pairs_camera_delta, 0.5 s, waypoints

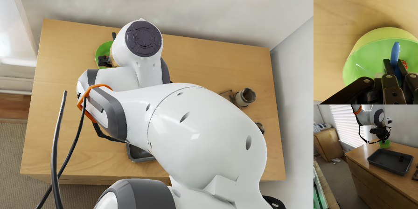R -115 -119 854, -27 0 96, -96 9 -27, 7. Camera 850, 23 -30 -93

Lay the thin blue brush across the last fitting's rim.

position x=+57 y=+12 z=-15 rotation rx=-0.8 ry=+0.4 rz=+0.9 grip=-6
